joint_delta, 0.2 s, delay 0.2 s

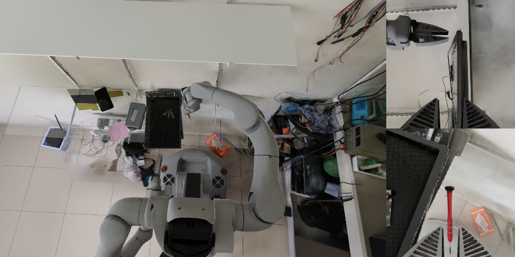R joints 27 -3 -124 -64 152 -43 -36, 553 48 58, 18 8 -98, 43 -90 1, 19. L joints 127 18 18 -99 78 19 52, 271 198 40, 100 -6 0, 0 4 -100, 30. Camera 35 -5 1269, 32 2 -95, 5 -100 0

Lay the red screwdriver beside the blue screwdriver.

R479520497545493482517501 L500500500500500500500502
